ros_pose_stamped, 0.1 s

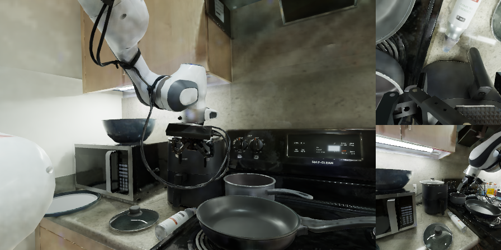R 607 58 174, 28 19 -94, -30 95 11, 87. Camera -26 -313 318, 85 52 0, 52 -85 -3
pose: {position: {x: 0.6074, y: 0.0585, z: 0.1745}, orientation: {x: -0.140, y: 0.975, z: 0.076, w: 0.153}}
gripper: {position: 0.0872}

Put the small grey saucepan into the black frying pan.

pose: {position: {x: 0.6279, y: 0.0136, z: 0.1856}, orientation: {x: -0.110, y: 0.981, z: 0.066, w: 0.146}}
gripper: {position: 0.0500}
